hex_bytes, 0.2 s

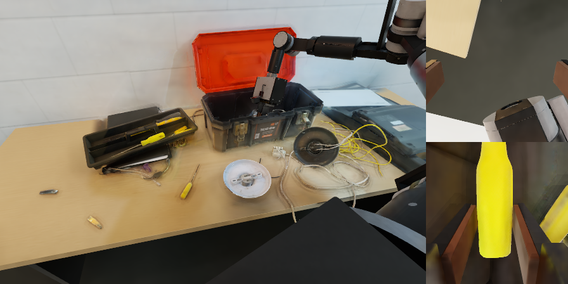R 177 465 627, -21 87 -44, -26 39 88, 23. L -612 261 76, -1 100 -1, 50 0 -86, 74. Base. Head -30 42. Camera 539, 0 67 74, 100 0 0

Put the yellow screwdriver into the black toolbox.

7D883E881800800800FFF800800800800800800000800800800800800
